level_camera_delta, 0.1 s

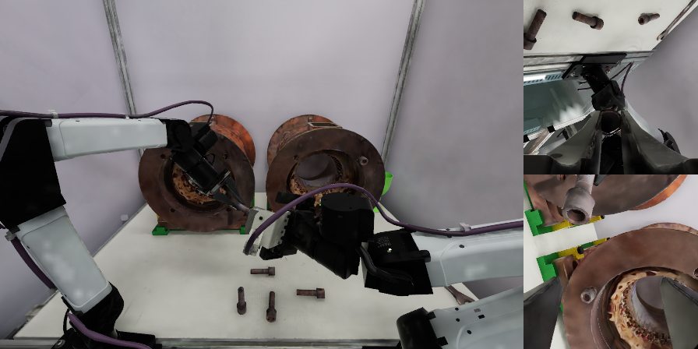R 38 263 416, -63 6 77, 27 -92 29, 74. L -63 276 483, 62 78 6, 62 -53 57, 14. Camera 500, 0 37 93, 100 0 0

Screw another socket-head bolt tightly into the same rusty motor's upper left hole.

R474486495516488490501 L516476498500505481486
